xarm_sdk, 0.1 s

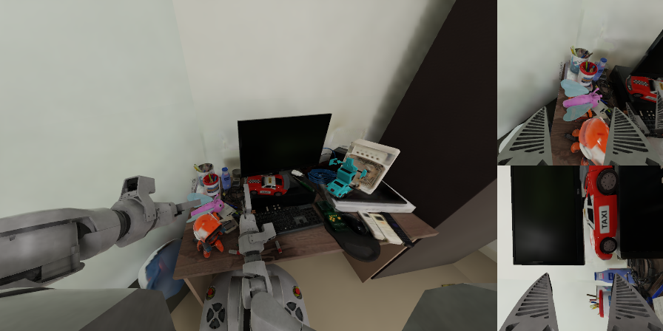R 351 43 180, 97 13 22, 20 10 -97, 119. L 222 265 252, 75 -4 -67, 12 -97 19, 119. Base. Camera -117 25 645, 84 0 -55, -1 -100 -1
right.set_servo_cartesian([350.8, 42.6, 179.9, -77.5, 3.9, -81.7])
right.set_gripper_position(841)
left.set_servo_cartesian([222.2, 265.2, 252.4, 164.2, -46.3, 18.6])
left.set_gripper_position(840)
base.move(0.0, 0.0, 0.0)

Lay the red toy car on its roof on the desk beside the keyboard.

right.set_servo_cartesian([356.0, 35.6, 155.2, -79.3, 1.5, -83.0])
left.set_servo_cartesian([222.1, 265.4, 252.3, 164.3, -46.2, 18.5])
base.move(-0.1, 0.0, 0.0)
